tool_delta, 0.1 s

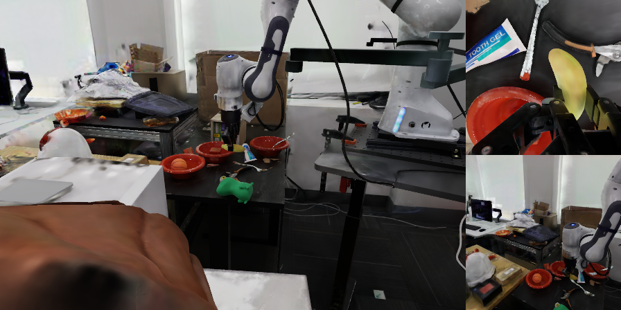R -1 449 1134, 5 99 16, -38 17 -91, 27. Camera 558, 0 39 92, 100 0 0

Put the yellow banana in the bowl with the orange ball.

R463521494501498483473
